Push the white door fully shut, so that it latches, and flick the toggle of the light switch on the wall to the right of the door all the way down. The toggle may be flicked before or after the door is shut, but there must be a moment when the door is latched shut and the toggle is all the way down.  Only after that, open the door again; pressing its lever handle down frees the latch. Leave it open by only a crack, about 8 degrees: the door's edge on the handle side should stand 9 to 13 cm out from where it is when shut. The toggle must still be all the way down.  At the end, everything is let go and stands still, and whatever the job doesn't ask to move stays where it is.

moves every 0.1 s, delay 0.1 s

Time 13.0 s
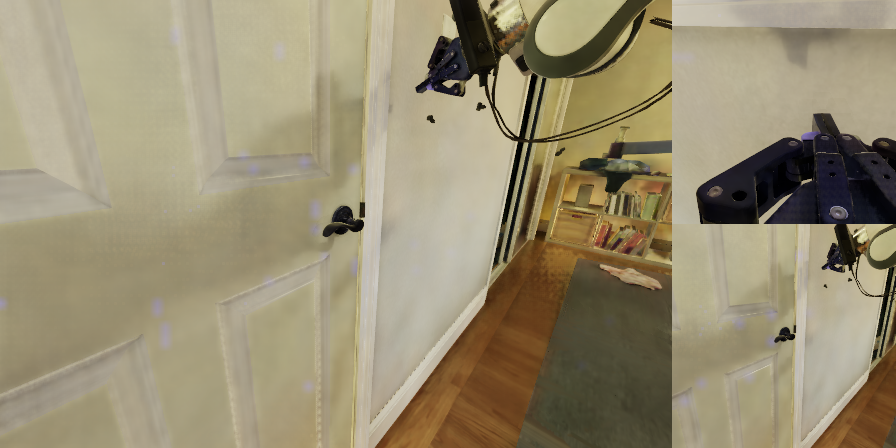C518 R550468426446541573476409534000e644420292

R535442532504502501500
R534442533504502501500
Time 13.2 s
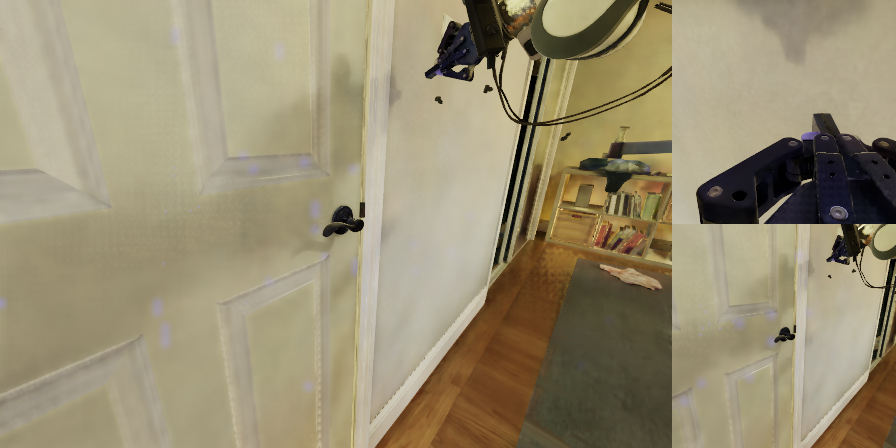C518 R557460432447540575479408534000e648420294

R534442535505502500500
R532445538506501500500
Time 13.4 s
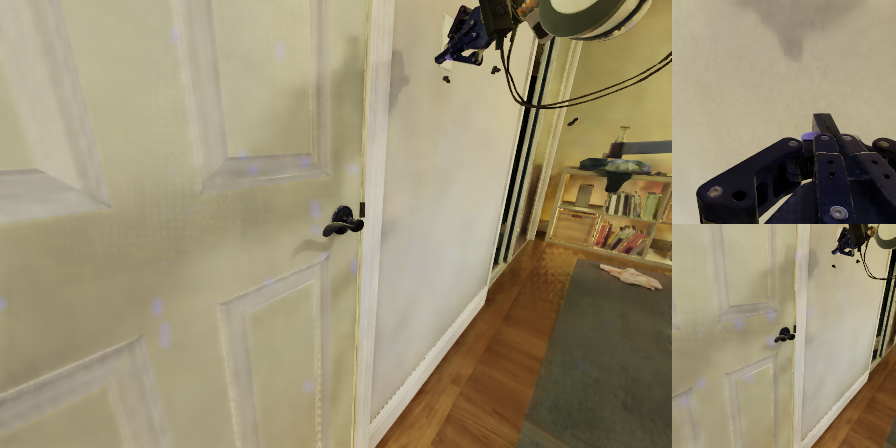C518 R563451437449538577482408534000e652420295

R532447541507501500500
R531451545506500500500e511515524
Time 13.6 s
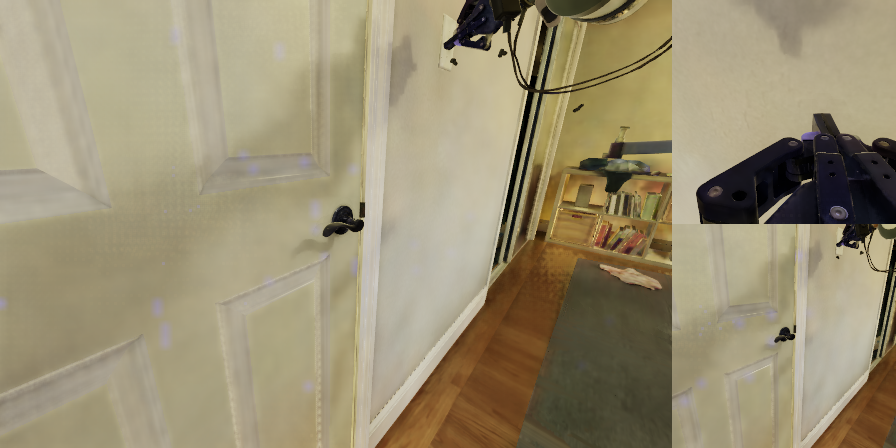C518 R570443443450536579484407532000e654421296

R532453549505500499500e508521529
R526462547504498499500
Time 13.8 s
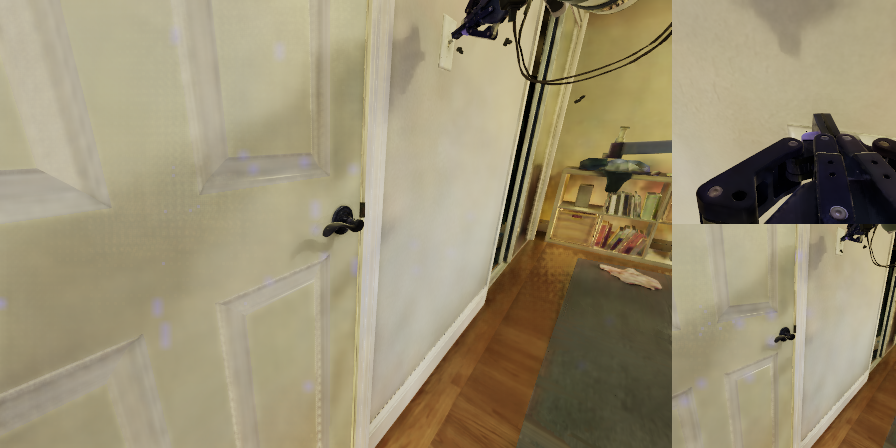C518 R576436451452535581484406531000e656423299

R519470542503497499500
R514478536503497499500
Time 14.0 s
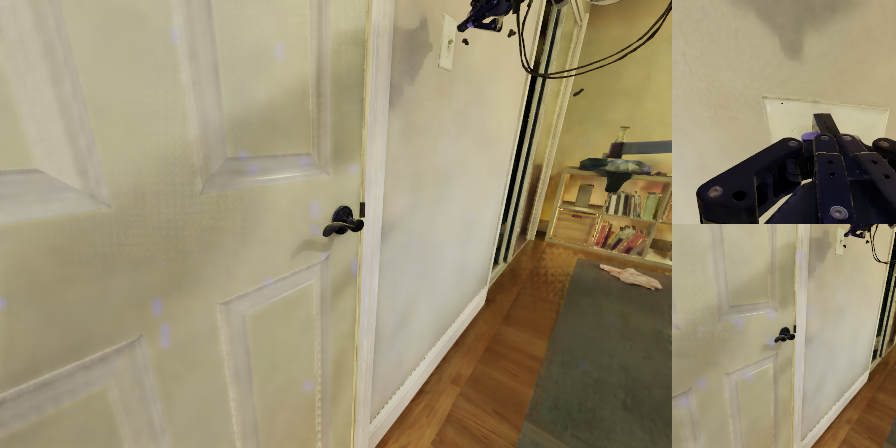C518 R581432457453535581484406531000e657426303

R510484530503497500500
R506486524503497499500
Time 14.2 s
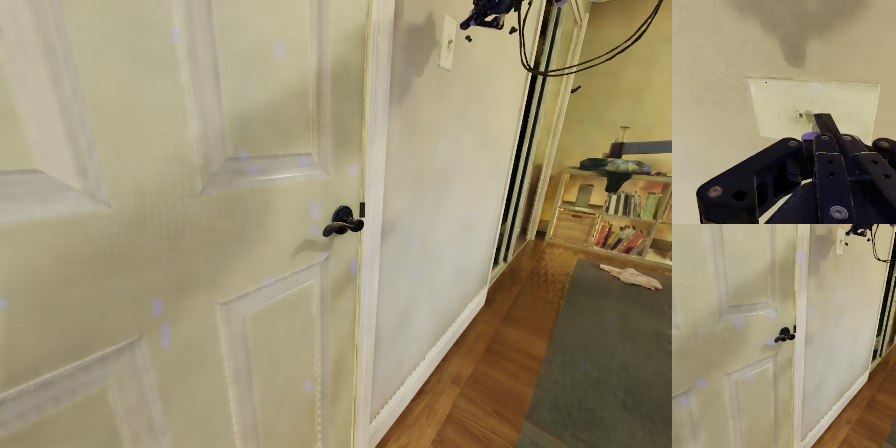C518 R584430462453535581485406531000e657429307

R503487519503496499500
R501488515503497499500
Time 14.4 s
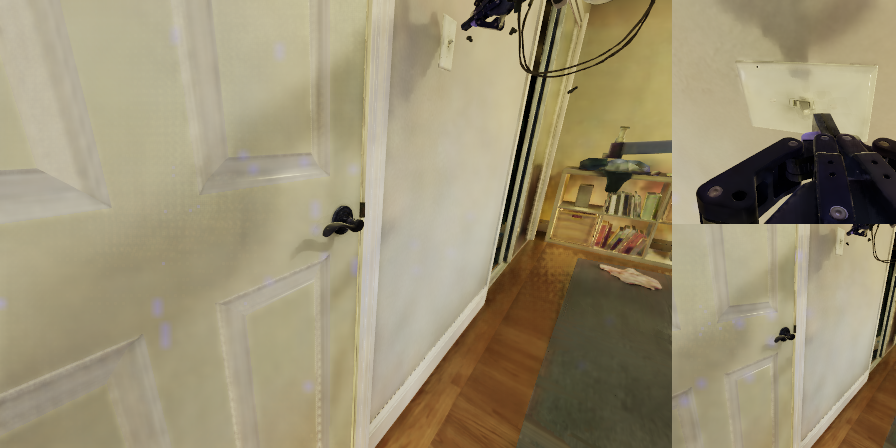C518 R586429465452535581485406531000e658432310

R499488512503497499500
R499489510503497498500
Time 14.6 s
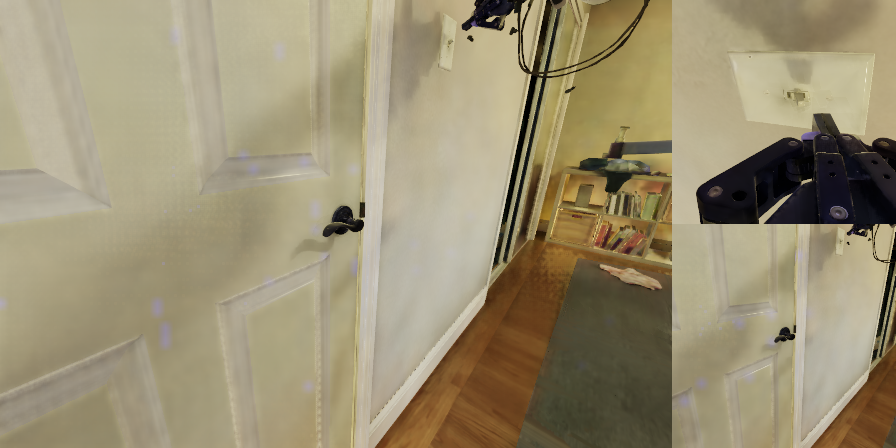C518 R587429468452534581485406531000e657434312

R498490508503497498500
R499490507503497498500
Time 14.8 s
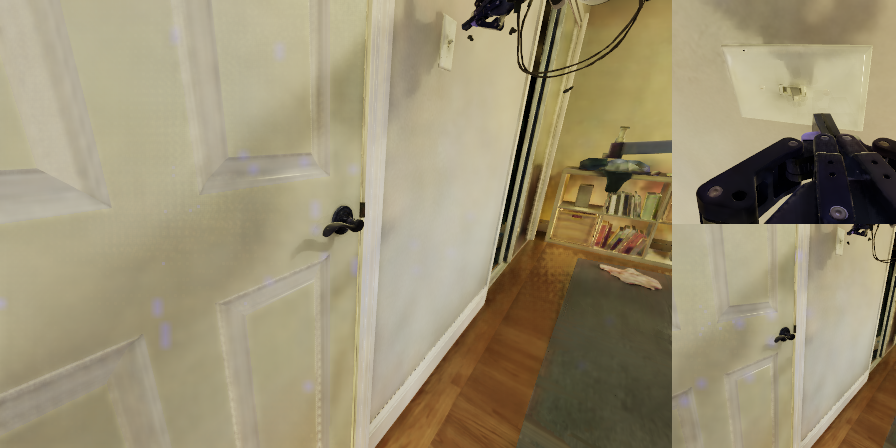C518 R587428469452534581485406531000e657435313

R499491507503497498500
R498491505503497498500
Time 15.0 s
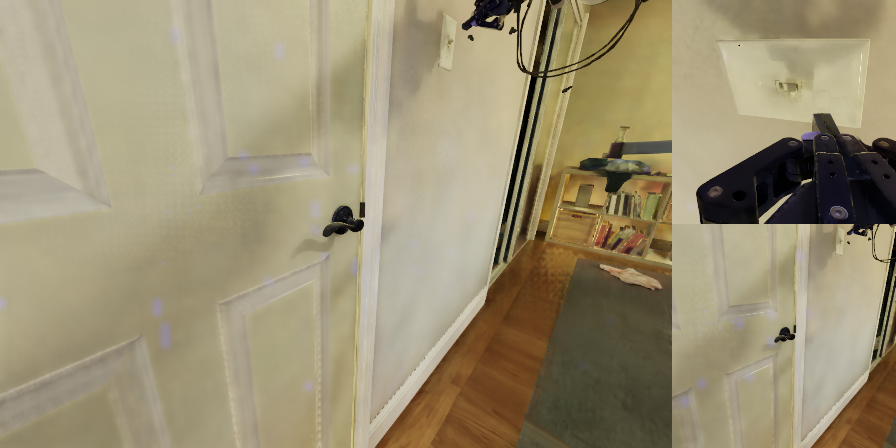C518 R588428470452534580485406531000e657436314

R497492503503498498500
R496493501503498498500
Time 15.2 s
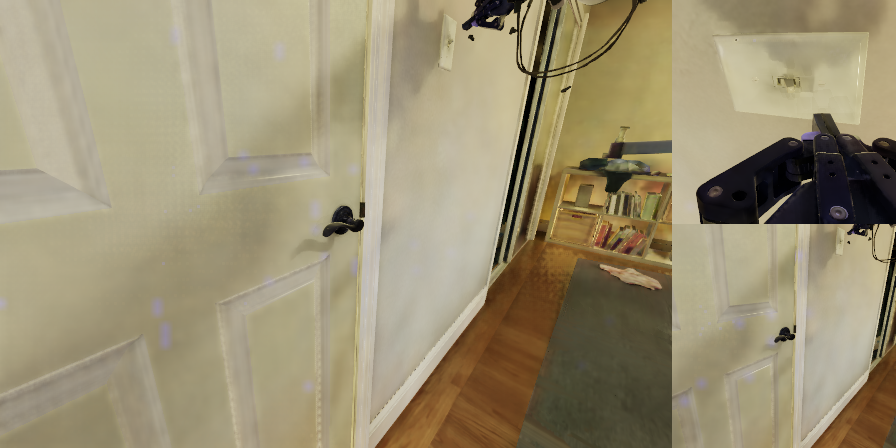C518 R588427471451534580485406531000e656437315

R495493499503498498500
R496494498503498497500
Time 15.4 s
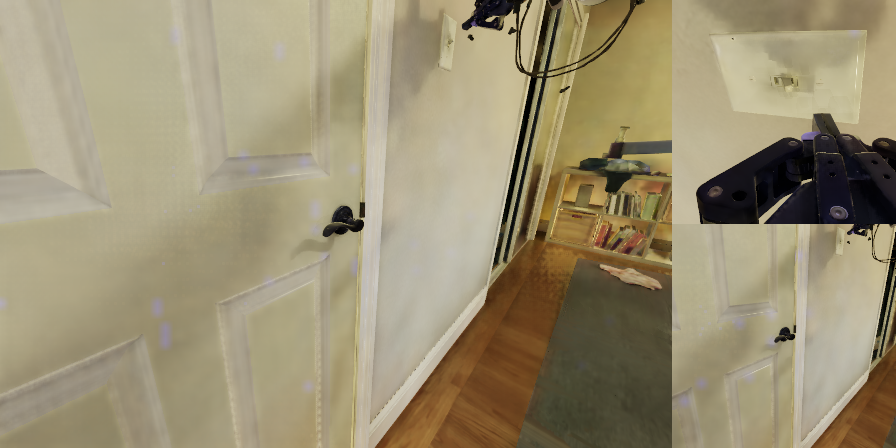C518 R588427472451534580486406531000e656438315

R496494498503498497500
R497495498503498498500
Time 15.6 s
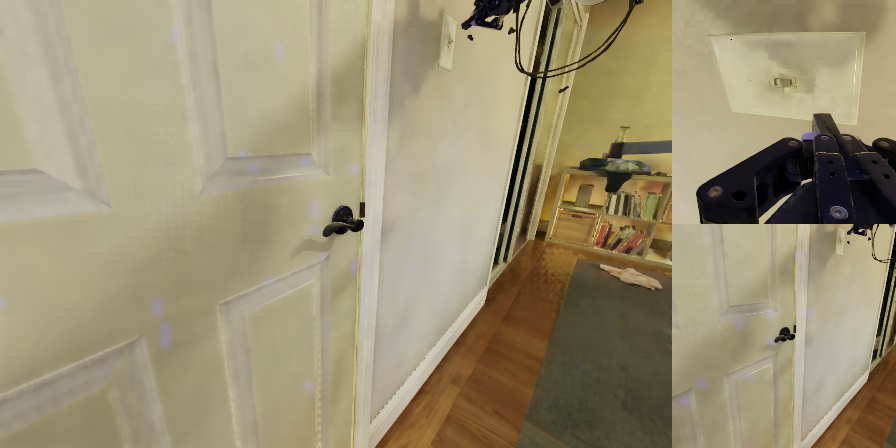C518 R588426471451533581485406530000e656438315

R498497498
hold
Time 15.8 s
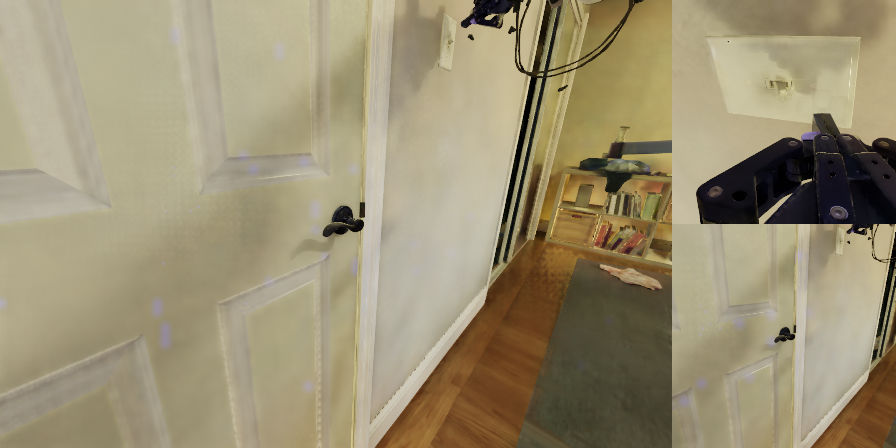C518 R587426471450533580483406528000e656438315

hold
R502500501
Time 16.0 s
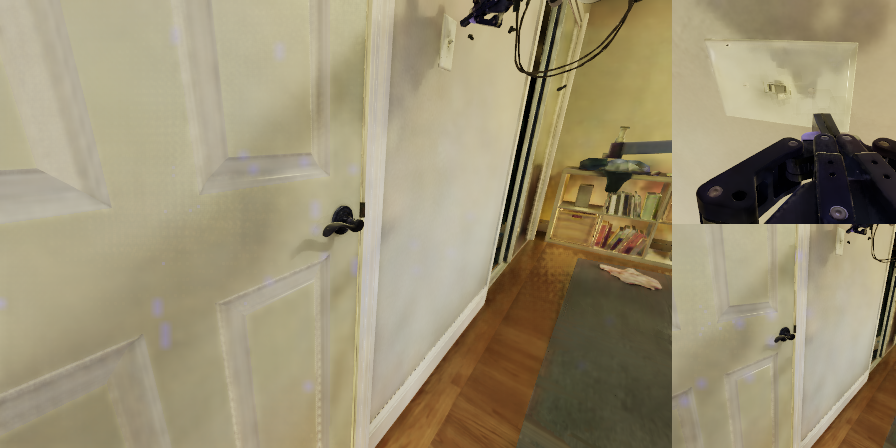C518 R586426471450533580483406528000e656438315

R503500501
hold
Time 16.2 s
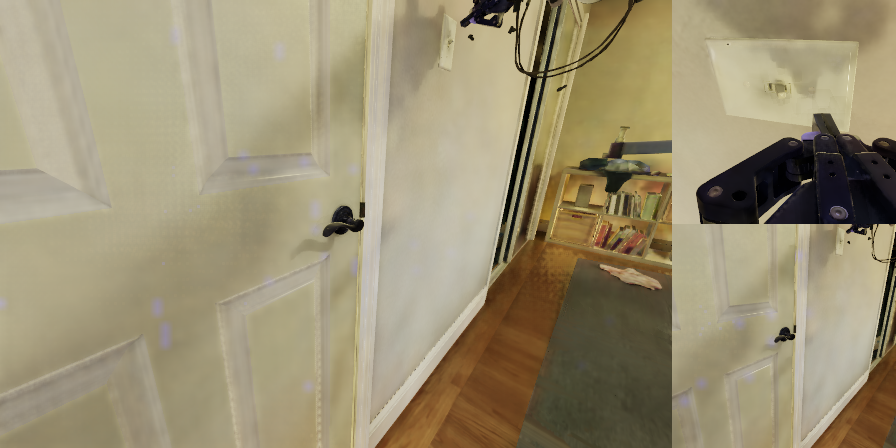C518 R587426471450533580483406528000e656438315

hold
hold
